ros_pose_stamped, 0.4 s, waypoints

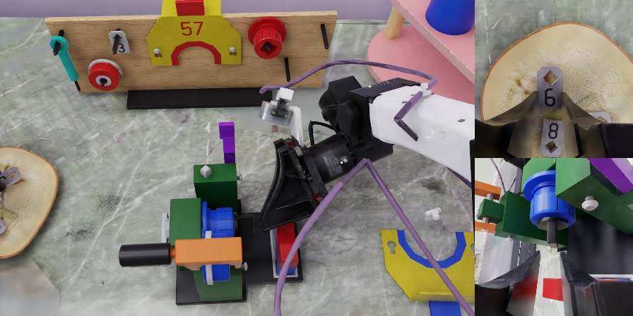R 262 -44 110, -35 90 -26, 67 5 -74, 23. L 356 397 48, 37 -60 -71, -85 -53 0, 27. Camera 5 -10 706, 51 1 -86, 1 -100 -1
right_pose: {position: {x: 0.2619, y: -0.0441, z: 0.1102}, orientation: {x: -0.682, y: -0.404, z: -0.101, w: 0.602}}
right_gripper: {position: 0.0235}
left_pose: {position: {x: 0.3563, y: 0.3969, z: 0.0476}, orientation: {x: 0.807, y: -0.449, z: 0.335, w: 0.188}}
left_gripper: {position: 0.0273}

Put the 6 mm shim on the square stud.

right_pose: {position: {x: 0.2618, y: -0.0441, z: 0.1100}, orientation: {x: -0.682, y: -0.404, z: -0.102, w: 0.601}}
right_gripper: {position: 0.0241}
left_pose: {position: {x: 0.3402, y: 0.2440, z: 0.1340}, orientation: {x: 0.750, y: -0.536, z: 0.314, w: 0.226}}
left_gripper: {position: 0.0159}
